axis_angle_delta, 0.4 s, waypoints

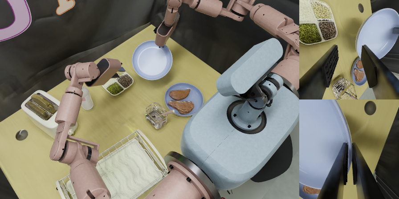R 574 -329 220, 24 -10 -97, 26 -95 16, 5. L 584 -46 222, 13 -69 -71, -26 -72 65, 36. Camera -32 347 1131, 38 -37 -85, -69 -72 0

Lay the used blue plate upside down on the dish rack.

right position: 1.1 7.7 16.2; rotation: -0.66 -0.46 0.59 43.7; gripper: 0.0
left position: -0.1 0.0 -0.2; rotation: 0.67 0.68 0.29 0.4; gripper: 3.6
